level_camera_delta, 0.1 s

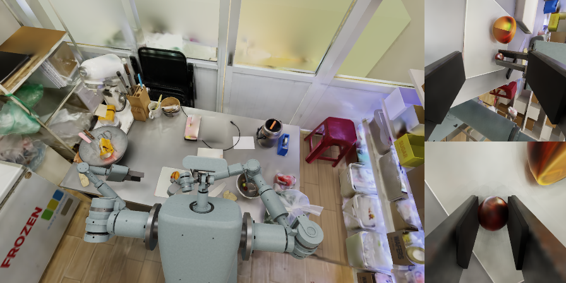R -210 1345 453, -28 96 8, 65 13 75, 26. L -411 1238 492, 84 54 7, 54 -84 6, 60. Camera 1371, 1 86 52, 100 -2 0

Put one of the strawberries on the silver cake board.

R500500500500500500498
